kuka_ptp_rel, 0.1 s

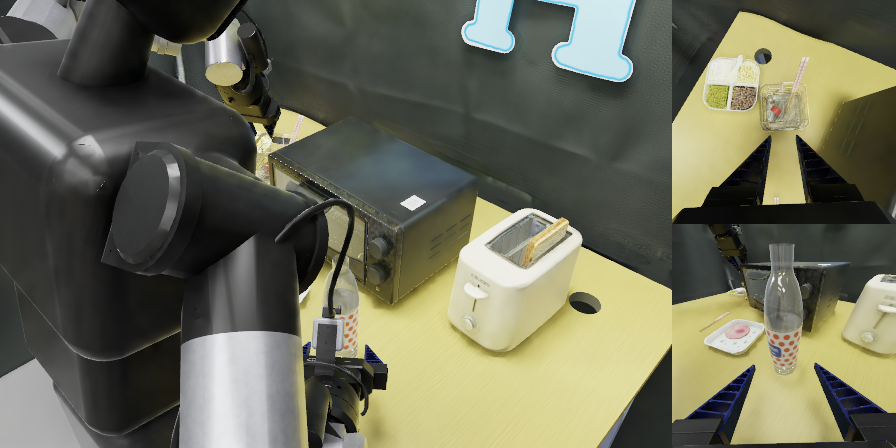R joints 30 -45 33 -119 -1 -9 -81, 230 -107 96, 73 61 -31, 64 -76 1, 88. L joints -66 75 -71 -86 61 56 22, 518 406 162, 47 22 -86, 45 -89 1, 38. Camera -218 -542 821, 57 55 -61, 70 -71 0

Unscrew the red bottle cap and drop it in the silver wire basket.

R: GRIP(88.1)
L: PTP_REL {A1 -0.02, A2 0.22, A3 0.02, A4 -0.40, A5 0.06, A6 0.20, A7 -0.12}
L: GRIP(39.0)
